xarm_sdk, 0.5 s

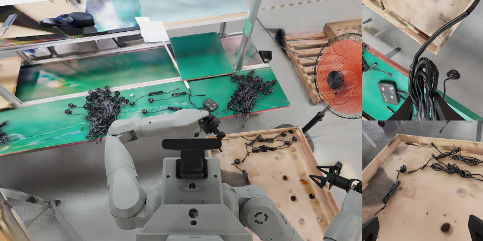R 216 -686 155, 59 65 -49, 59 -76 -29, 89. L 460 -137 222, 20 -25 -95, -57 76 -32, 21. Camera -94 17 1286, 50 2 -87, 0 -100 -3
right.set_servo_cartesian([216.0, -685.8, 155.1, -148.8, -55.4, 11.3])
right.set_gripper_position(844)
left.set_servo_cartesian([460.4, -136.7, 221.7, -161.6, 0.5, -143.0])
left.set_gripper_position(203)

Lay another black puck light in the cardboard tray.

right.set_servo_cartesian([216.1, -685.8, 155.1, -148.8, -55.4, 11.3])
left.set_servo_cartesian([403.7, -264.2, 162.6, -163.9, 0.7, -161.1])
left.set_gripper_position(0)
